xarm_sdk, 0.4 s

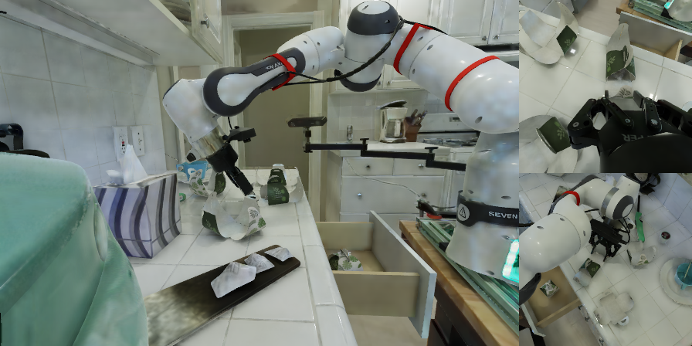R 530 -124 234, -49 -23 -84, -42 91 0, 61. Camera 428 550 450, 11 -97 -21, -99 -11 -2
arm.set_servo_cartesian([530.3, -123.7, 234.1, 180.0, -32.6, -154.9])
arm.set_gripper_position(582)

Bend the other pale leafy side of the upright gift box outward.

arm.set_servo_cartesian([529.8, -122.7, 234.0, 179.8, -32.9, -154.7])
arm.set_gripper_position(477)
